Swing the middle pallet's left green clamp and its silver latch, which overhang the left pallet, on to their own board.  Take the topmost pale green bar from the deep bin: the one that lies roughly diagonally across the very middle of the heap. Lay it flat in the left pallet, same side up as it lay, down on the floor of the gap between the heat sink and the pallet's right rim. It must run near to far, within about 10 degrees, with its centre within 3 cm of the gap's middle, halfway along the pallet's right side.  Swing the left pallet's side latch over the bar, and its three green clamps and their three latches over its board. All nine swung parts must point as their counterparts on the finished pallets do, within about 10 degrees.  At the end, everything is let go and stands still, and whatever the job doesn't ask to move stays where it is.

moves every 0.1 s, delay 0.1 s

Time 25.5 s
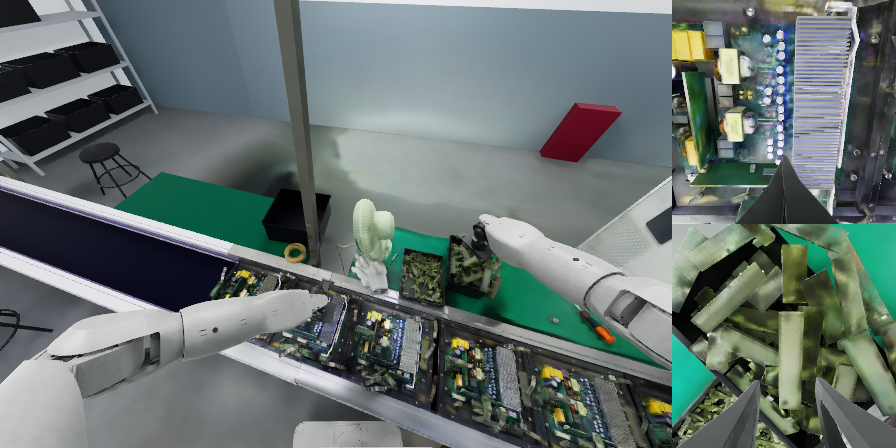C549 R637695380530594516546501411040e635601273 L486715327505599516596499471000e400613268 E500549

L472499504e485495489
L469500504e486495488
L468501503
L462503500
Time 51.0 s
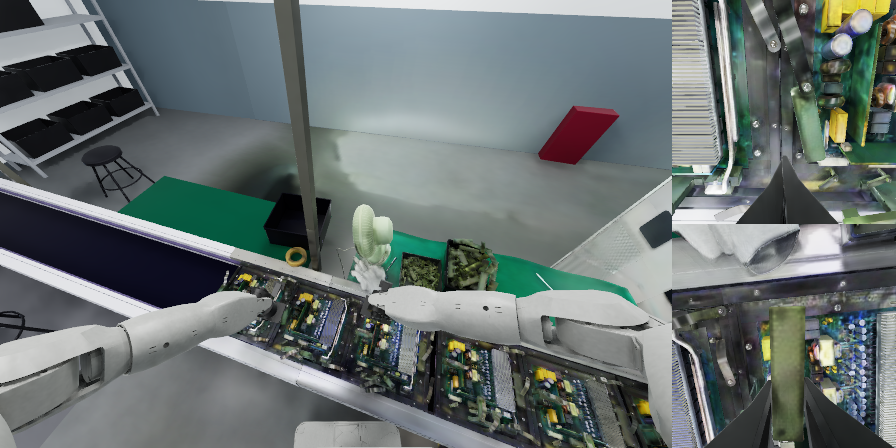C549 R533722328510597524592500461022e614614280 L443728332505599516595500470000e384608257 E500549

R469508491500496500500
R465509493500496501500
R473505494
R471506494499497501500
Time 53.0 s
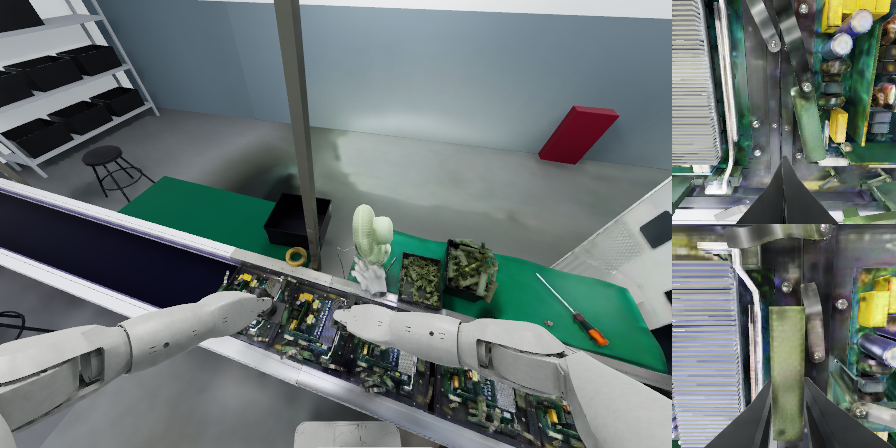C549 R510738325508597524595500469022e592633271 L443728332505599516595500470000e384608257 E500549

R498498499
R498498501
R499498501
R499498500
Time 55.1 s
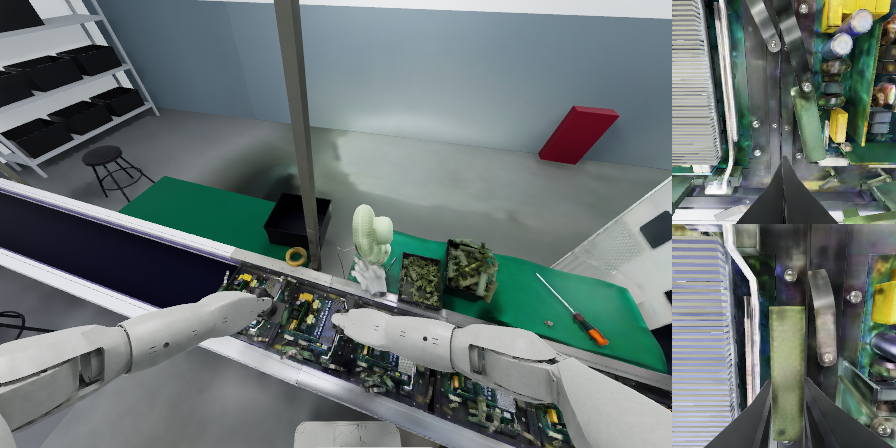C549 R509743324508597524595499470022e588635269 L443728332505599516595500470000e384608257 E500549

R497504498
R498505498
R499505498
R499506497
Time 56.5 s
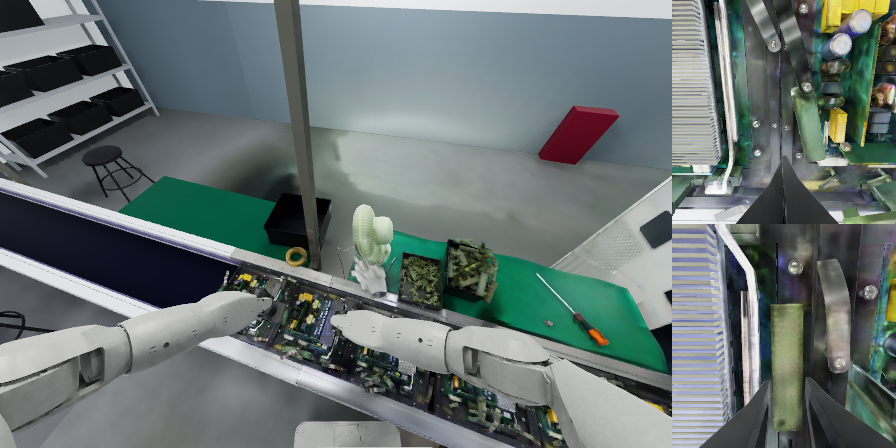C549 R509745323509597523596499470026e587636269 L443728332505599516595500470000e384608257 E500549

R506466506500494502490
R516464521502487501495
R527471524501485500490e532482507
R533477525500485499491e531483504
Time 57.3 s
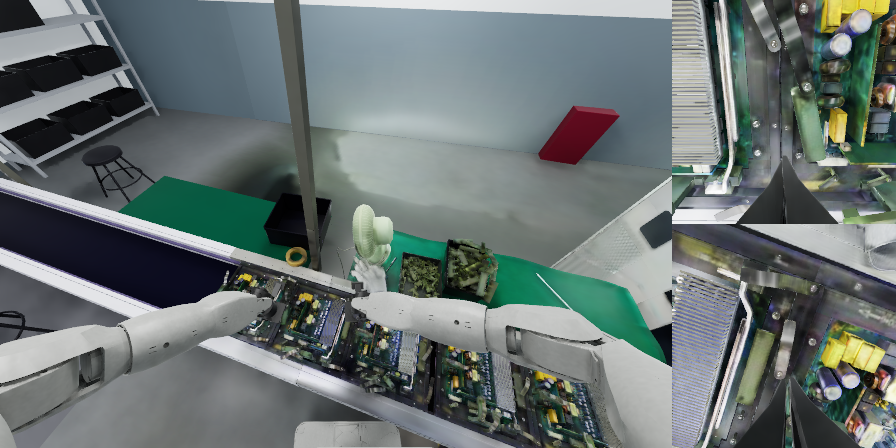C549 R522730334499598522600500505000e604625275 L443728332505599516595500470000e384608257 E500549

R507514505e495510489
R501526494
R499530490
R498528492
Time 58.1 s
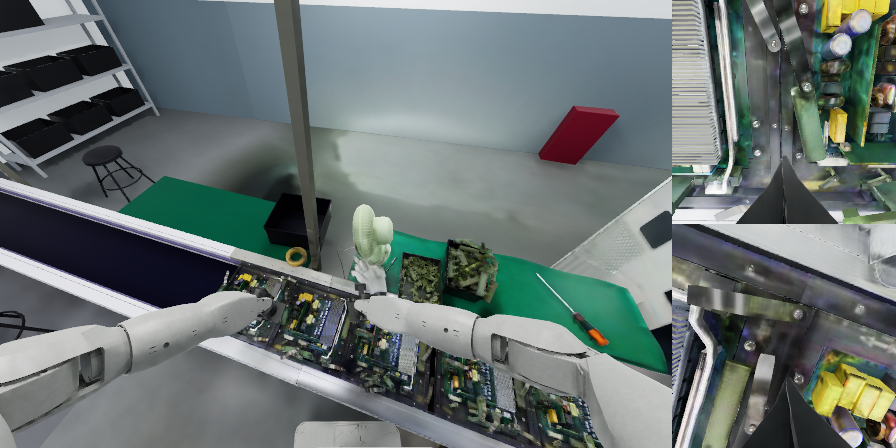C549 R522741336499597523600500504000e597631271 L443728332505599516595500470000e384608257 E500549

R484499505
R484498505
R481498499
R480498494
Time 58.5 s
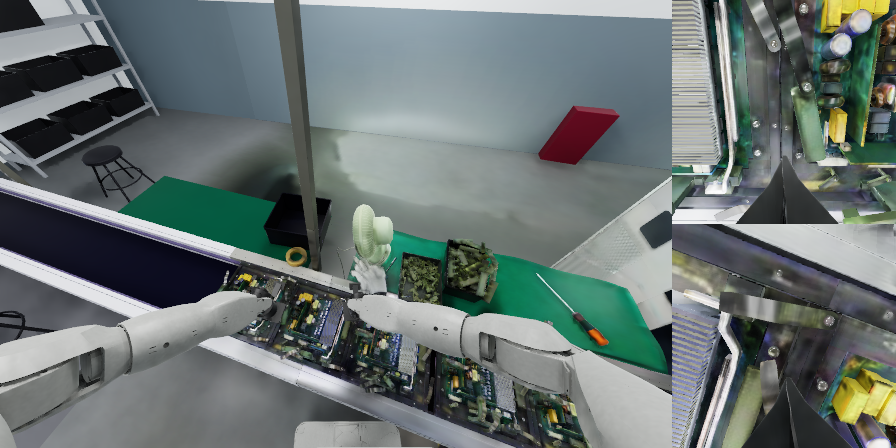C549 R518742337501597523600498504000e593631272 L443728332505599516595500470000e384608257 E500549

R482498493
R486498491
R492499489
R496500489
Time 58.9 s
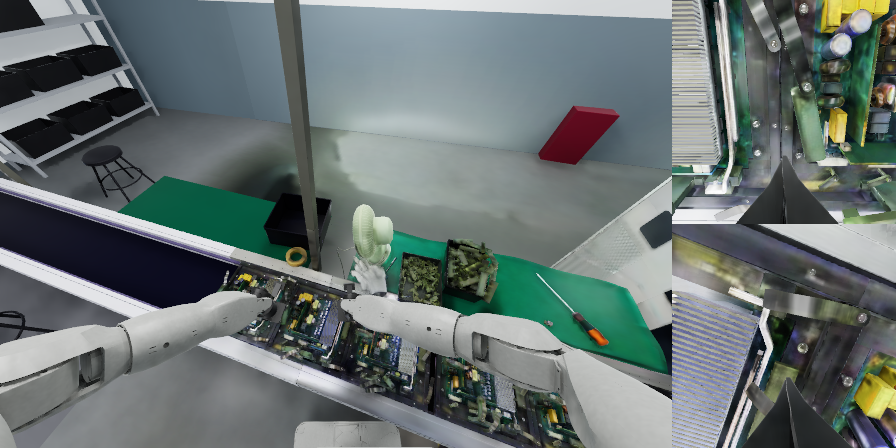C549 R513741336500597523600499505000e590632273 L443728332505599516595500470000e384608257 E500549

R497501489
R498500490
R497500489
R497500489
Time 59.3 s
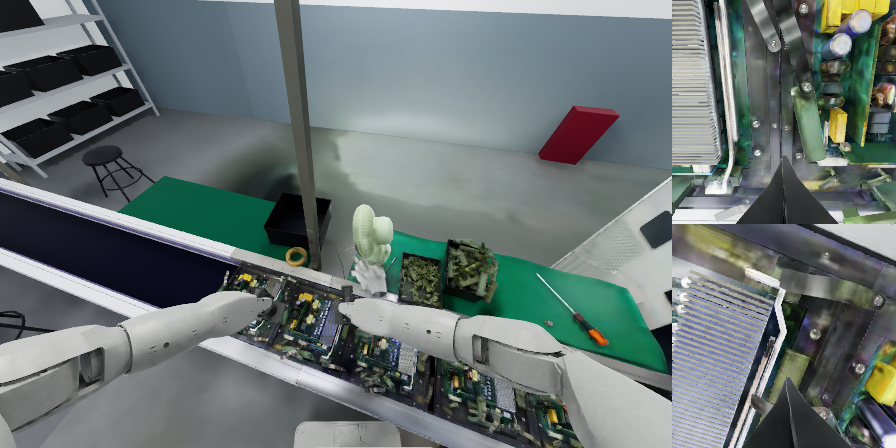C549 R510741334500597523600499505000e590633272 L443728332505599516595500470000e384608257 E500549

R500501492
R501501495
R502501497
R503501497
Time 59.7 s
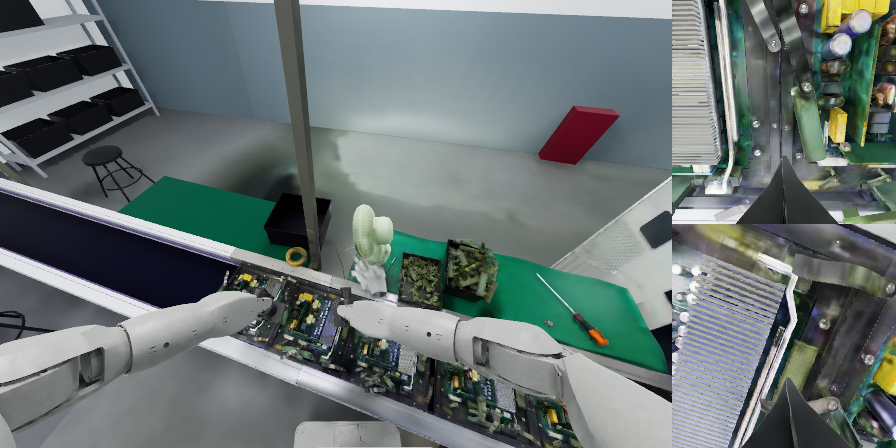C549 R509740332499597523600500505000e590633271 L443728332505599516595500470000e384608257 E500549

R503501497
R503501498
R502501498
R501500498
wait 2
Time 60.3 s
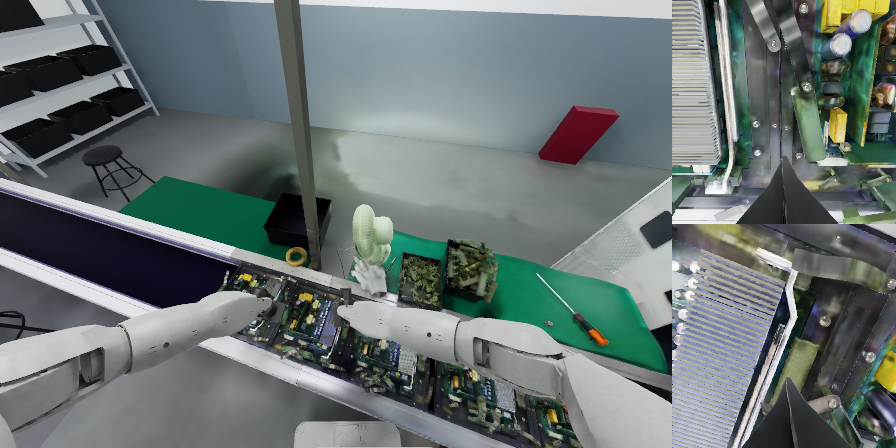C549 R509741331499597523600500505000e590633271 L443728332505599516595500470000e384608257 E500549

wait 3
R498501494 L500505500
R497504488 L500512500
R496504486 L500519500
R496503485 L503524498
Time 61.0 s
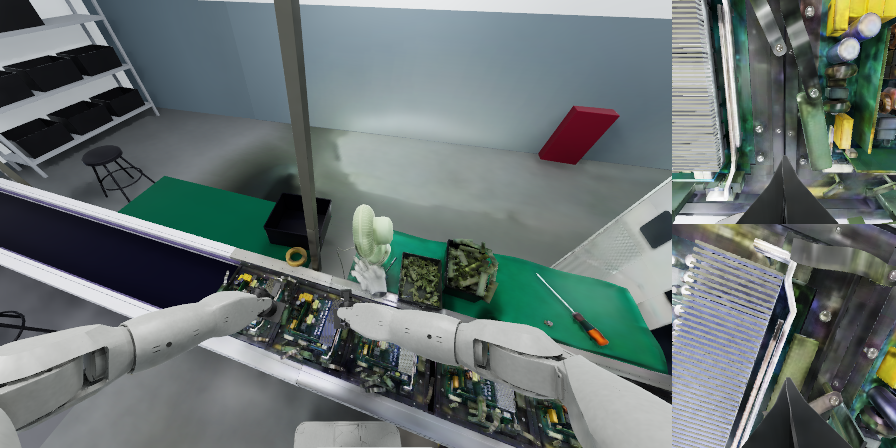C549 R509742330499597523600500504000e590634270 L442731333505598517596500471000e385610258 E500549

R496500490 L515517494
R496498497 L526507492e512515496
R499494505 L529500495e511512497
R501490510 L526500495
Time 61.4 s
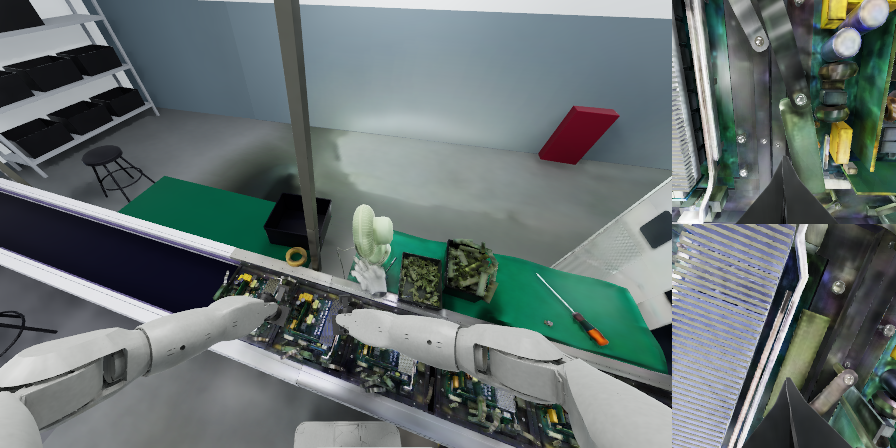C549 R508743325499598522600500505000e591634269 L447737331504599517596501471000e390615258 E500549

R501477510 L521501497
R502464509 L518499503
R501463509 L515499504
R511467505502501501540 L513498506
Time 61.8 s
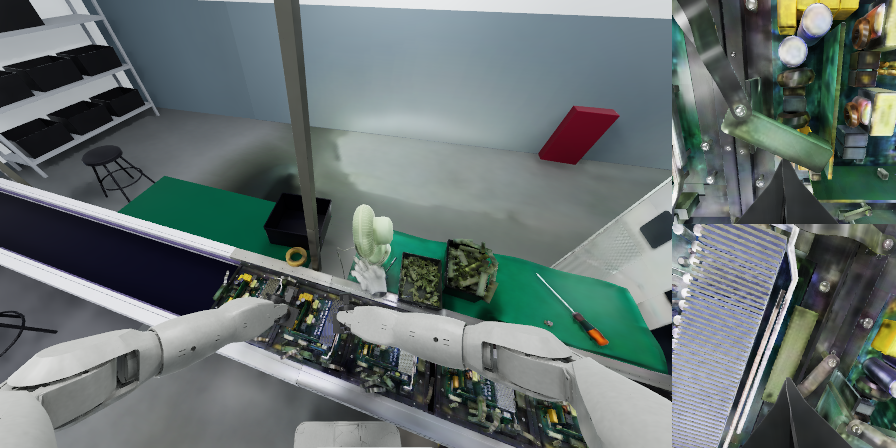C549 R509736325500598522600499505000e595633269 L454737331505599516595500470000e393617259 E500549

R522471498503502501540 L510498508
R530473494503502500540 L510499509
R522484497502501500529 L507498507
R522488496502501500517 L506497504
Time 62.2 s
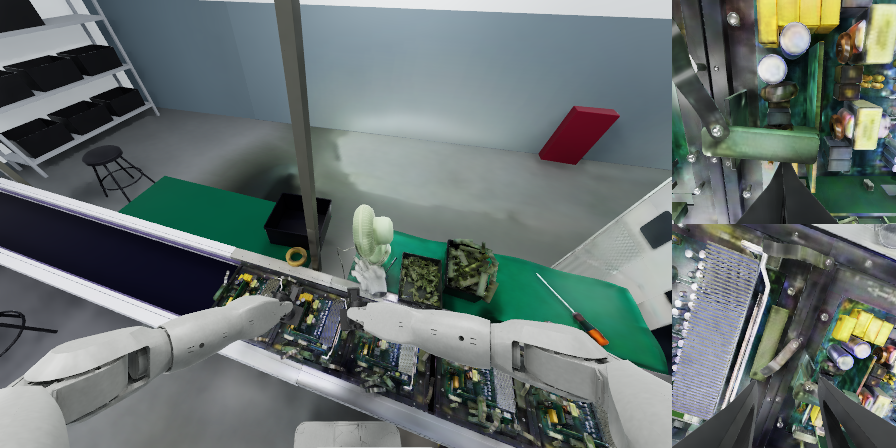C549 R517725325500597524600500503048e606629269 L457738332505599516595500470000e396618260 E500549

R526487493502501500507 L504497501
R530484489502501501500 L503498500
R527490495 L503498500
R530492495503502499500e525485494 L502497498
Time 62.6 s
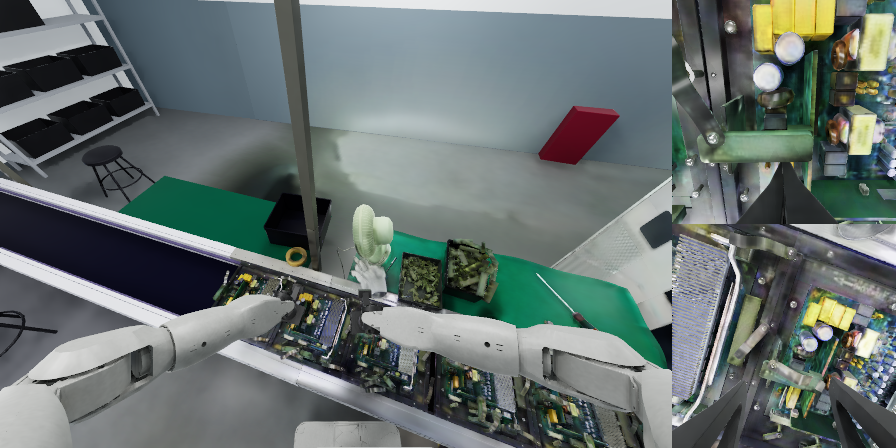C549 R526721321499597526600500502060e616625265 L458738333505599516595500470000e396619261 E500549

R530490493503501500500e528484492 L502495496
R531486490503500500500 L501494495
R526490496 L500496496
R529492496502502499500 L497492498
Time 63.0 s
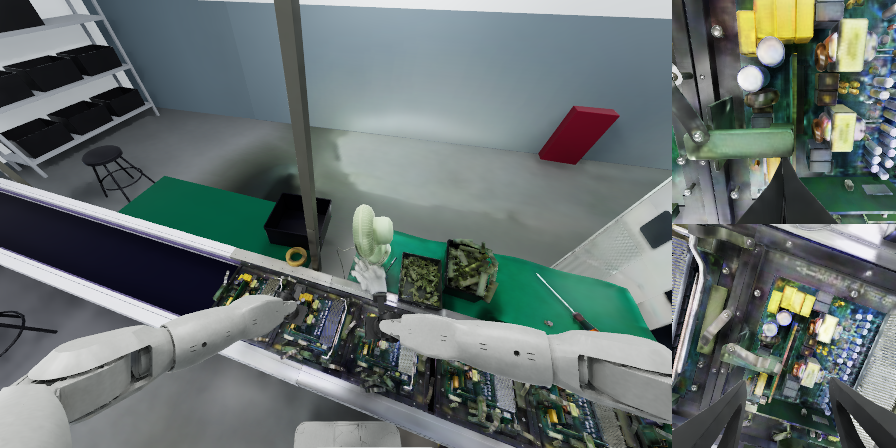C549 R537719317500596529600500501060e627621261 L461736332506599516595499469000e396619261 E500549

R530491493503501500500 L497486498
R531489489503501501500 L498482498
R527492494 L499487498
R528494493502501499500 L492491508
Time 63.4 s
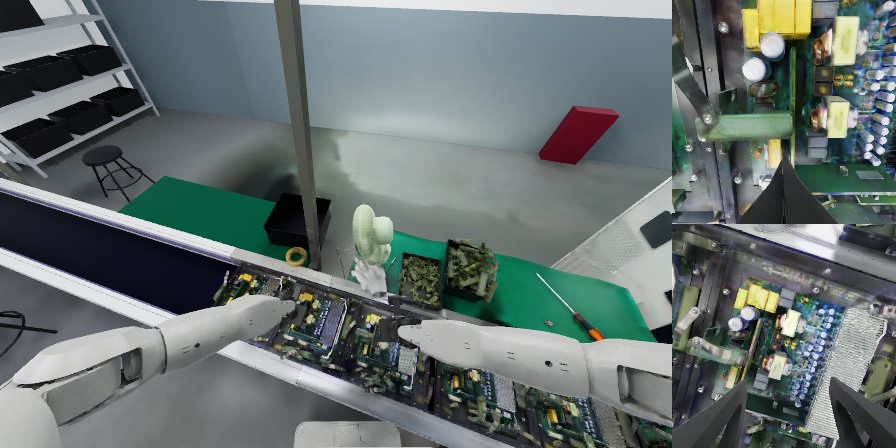C549 R549716314500595532600500499060e636616256 L460732331506599516595499470000e394617260 E500549

R529492492503501500500 L487493517
R531490488503501501500 L484491525
R528494492e518489480 L487492521e500489512
R529494492502501499500e518489479 L489494520e501490512
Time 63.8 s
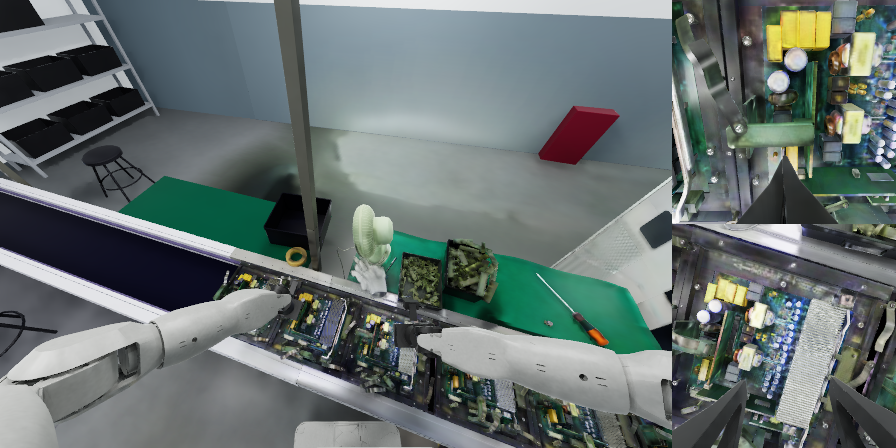C549 R560714310501594535600500497060e644611250 L456730336505599515595500470000e393615261 E500549

R529494488502501500500 L488495522
R531491487502501501500 L485495526
R528493495 L489496517
R515496500 L490498521
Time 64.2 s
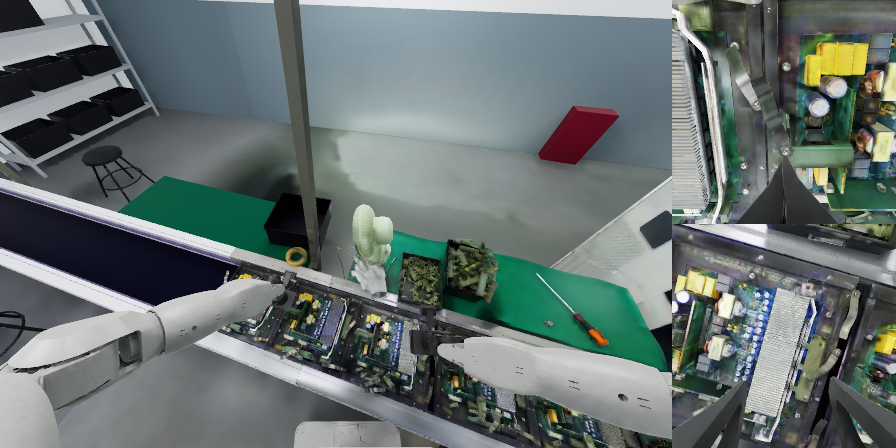C549 R571712306501593536600500496060e651606242 L450730343505599516596500471000e393613265 E500549

R501496502 L487501528
R493496502 L487501525
R494496503 L492502516
R496497503 L499506507
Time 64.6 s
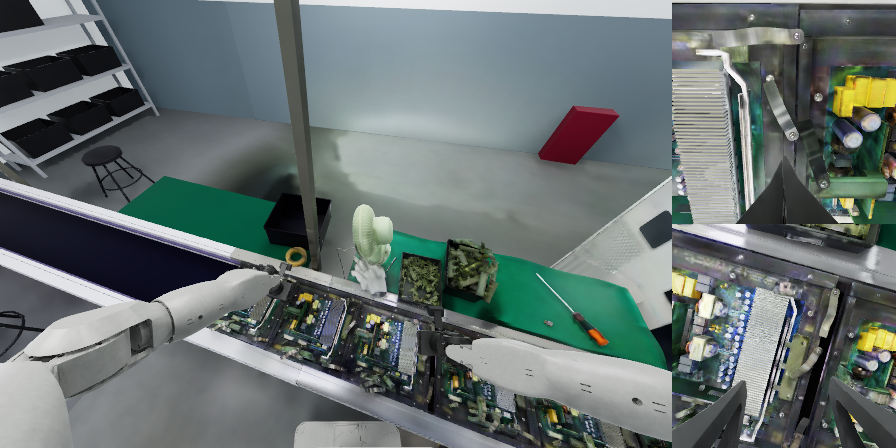C549 R575712305503593537600499495060e653604241 L445730353505598517596500471000e397612269 E500549

R496497503 L501513503
R497497502 L503518499
R498497502 L516512499
R499498501 L530505500
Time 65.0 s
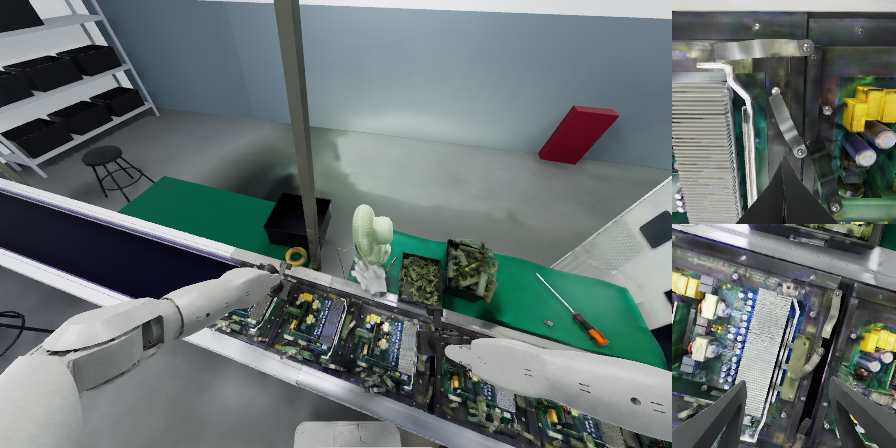C549 R574712306502593537600499495060e653604241 L444734355505598517596500471000e400614271 E500549

L534500499
L531499497
R500498501 L523499492
L519500487
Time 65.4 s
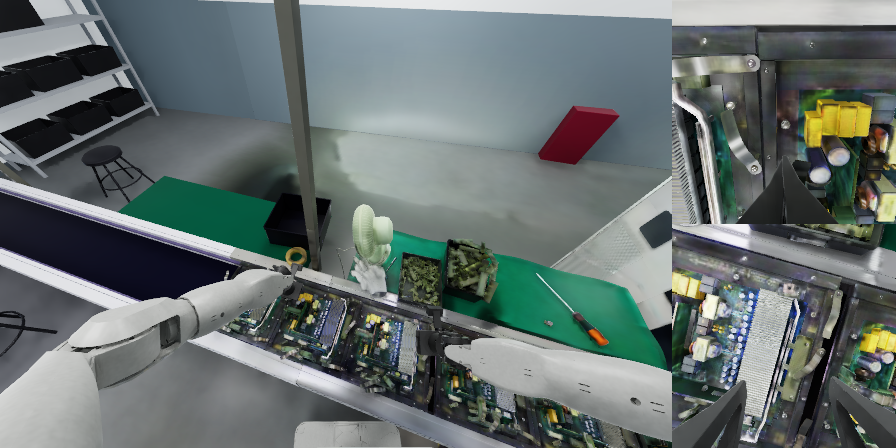C549 R574712306502593537600500495060e653604241 L456735355505598517595500470000e405617272 E500549

L516501482
L515501478
L510501475
L504500474
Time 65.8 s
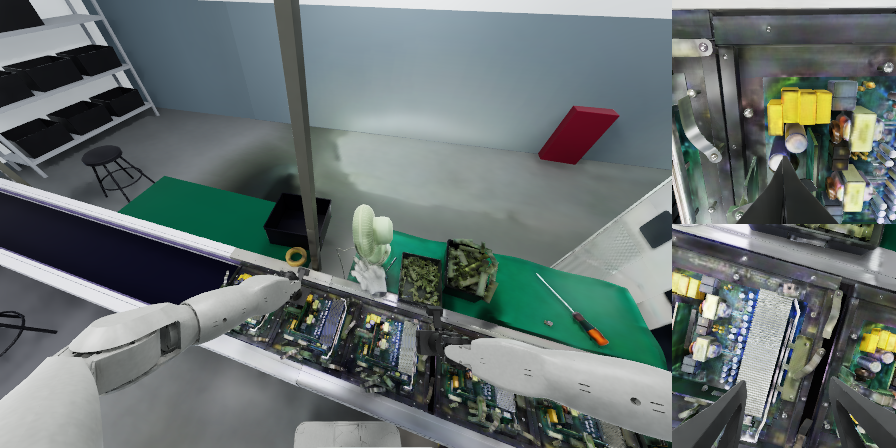C549 R574712306502593537600500495060e653604241 L462735348505598517595500469000e405618270 E500549

L501501482
L502501490
L504497500
L505495505
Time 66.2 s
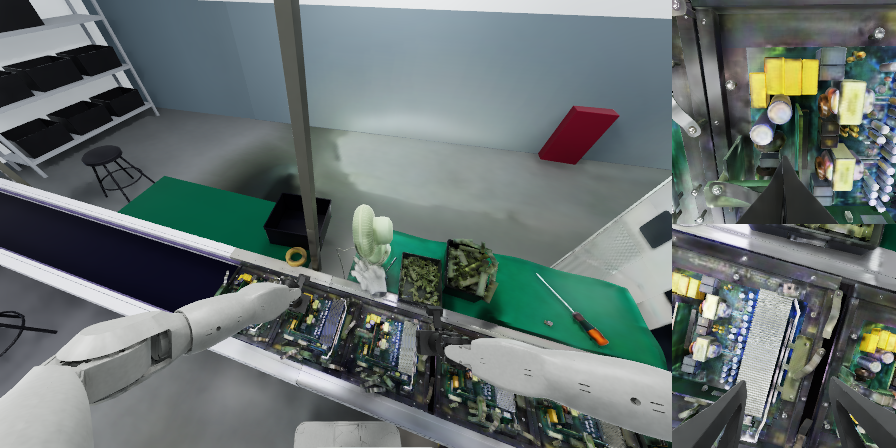C549 R574712306502593537600500495060e653604241 L463736343505599516595500470000e402618267 E500549

L505484495500496500500
L506475482500492500500
L508473475500493498500
L498485467500493500500
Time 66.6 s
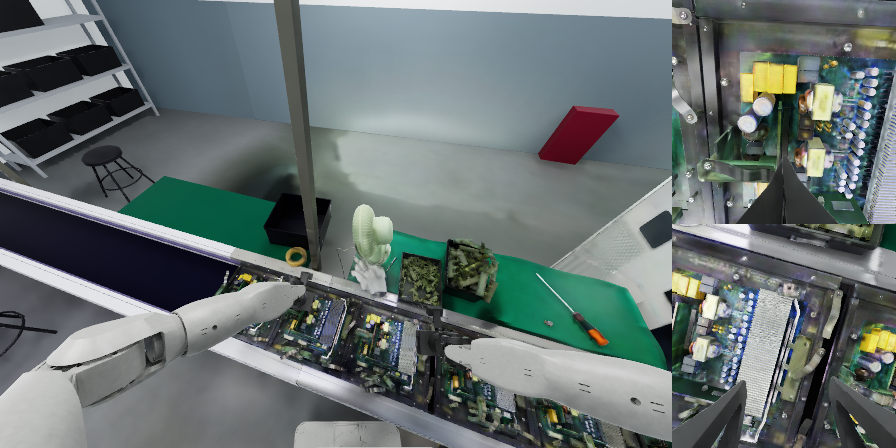C549 R574712306502593537600500495060e653604241 L468728341505598517597499476000e399618265 E500549

L496492461499492501500
L501493459498492500500
L506494460499492500500
L506495462500492500500
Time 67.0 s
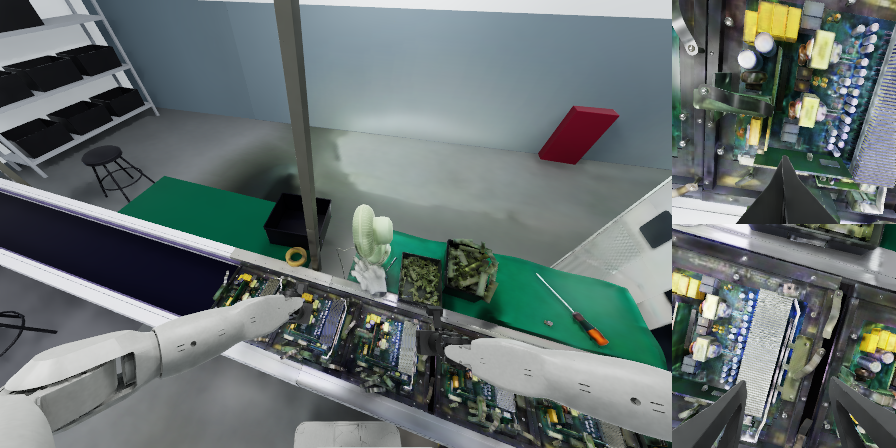C549 R574712306502593537600500495060e653604241 L466724327501599517599501488000e392618257 E500549

L507496462500492499500
L507499460499492499500
L505502460499492500500
L505502461499492500500
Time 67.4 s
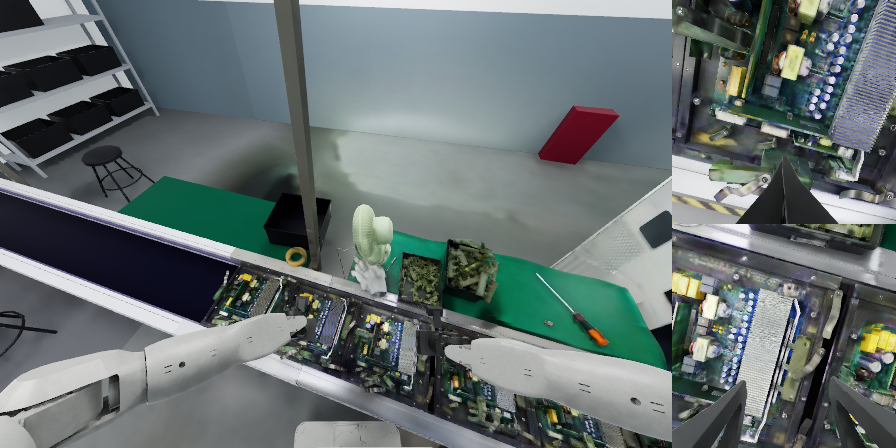C549 R574712306502593537600500495060e653604241 L470723312500598518600500499000e390619250 E500549

L507505462499492500500
L509507462499492500500e499503490
L509509462499493500500e501503491
L509515468499493500500
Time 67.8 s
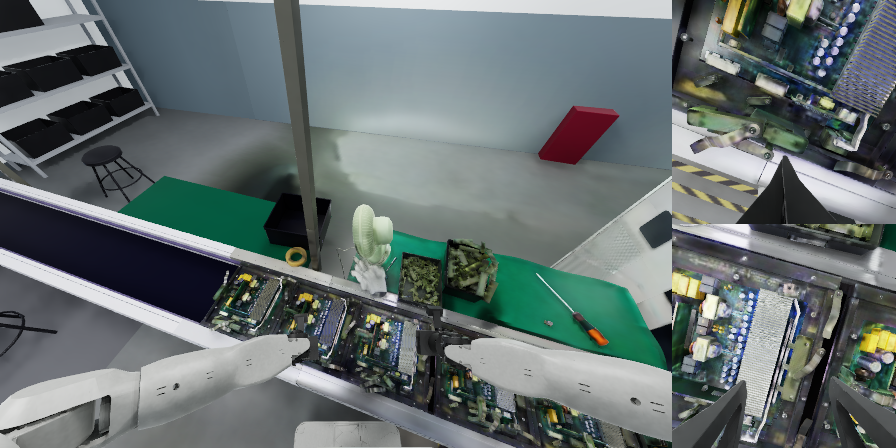C549 R574712306502593537600500495060e653604241 L473727295498599517599501512000e389622244 E500549

L508518480500493500500
L507520483500494500500
L507516485500495500500
L504509490e504500505
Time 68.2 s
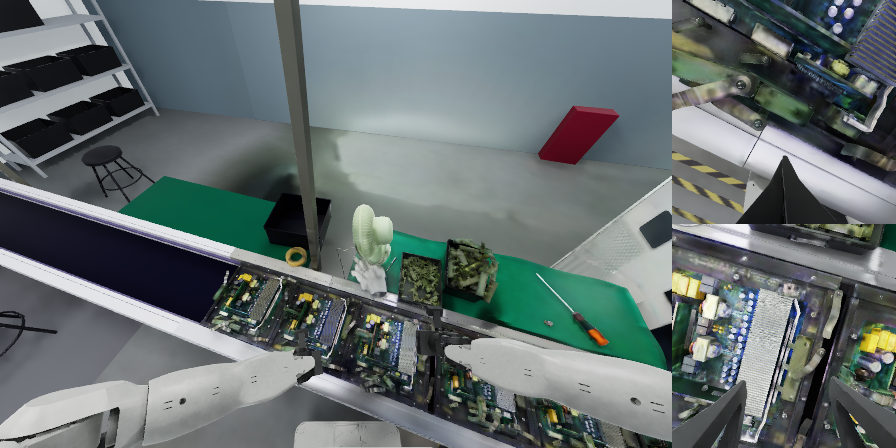C549 R574712306502593537600500495060e653604241 L475733290496598517598500520000e391625242 E500549

L501507499e503496510
L498505509
L497503518
L499502511
